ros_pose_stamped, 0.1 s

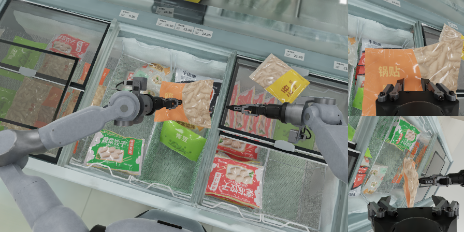R 548 -110 260, 10 87 -49, -47 47 75, 90. L 549 90 186, 51 -45 -73, -8 -87 49, 36. Camera 101 -14 1254, 34 9 -94, 25 -97 0
right_pose: {position: {x: 0.5479, y: -0.1097, z: 0.2596}, orientation: {x: -0.185, y: 0.842, z: 0.480, w: 0.163}}
right_gripper: {position: 0.0896}
left_pose: {position: {x: 0.5492, y: 0.0897, z: 0.1862}, orientation: {x: 0.931, y: 0.030, z: 0.263, w: 0.252}}
left_gripper: {position: 0.0356}

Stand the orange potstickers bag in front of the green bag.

right_pose: {position: {x: 0.5509, y: -0.1085, z: 0.2636}, orientation: {x: -0.192, y: 0.841, z: 0.476, w: 0.169}}
right_gripper: {position: 0.0898}
left_pose: {position: {x: 0.5465, y: 0.0790, z: 0.1911}, orientation: {x: 0.928, y: 0.023, z: 0.263, w: 0.262}}
left_gripper: {position: 0.0000}
